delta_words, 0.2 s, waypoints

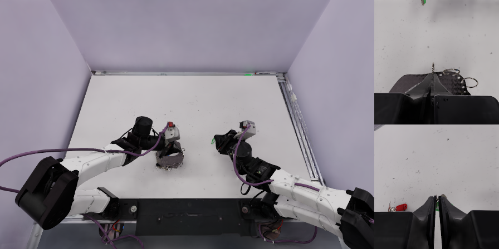R 130 706 369, -26 28 92, 85 52 8, 3. L -31 735 325, 90 41 13, 17 -7 -98, 1. Camera 854, 0 86 52, 100 0 0

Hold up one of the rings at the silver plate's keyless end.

R right 2 down 9 near 2 cw 1 tipright 1 close 3 L right 12 up 12 away 13 tipaway 3 tipright 2 close 1
